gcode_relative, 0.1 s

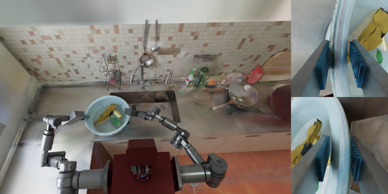R 520 102 321, 58 54 -61, 15 -80 -58, 23. L 462 425 327, 40 -46 -79, 15 -82 55, 23. Camera -97 -2 1413, 56 -3 -83, -5 -100 1

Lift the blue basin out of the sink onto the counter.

T1 G91 G1 X-0.8 Y0.8 Z0.2 A0.8 B-0.5 C0.3 S19.9
T2 G91 G1 X0.0 Y0.0 Z0.0 A0.0 B0.0 C0.0 S20.0
